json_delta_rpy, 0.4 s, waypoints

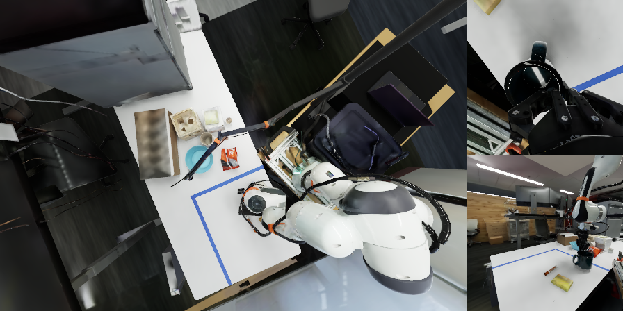R 195 283 99, 0 2 -100, 75 66 1, 13. Camera 377 223 1081, 3 -2 -100, -70 -71 0

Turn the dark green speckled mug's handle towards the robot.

{"arm": {"position": {"x": -5.8, "y": 16.4, "z": -3.7}, "rotation": {"roll": -0.9, "pitch": -0.5, "yaw": 22.9}, "grip": 0.00}}
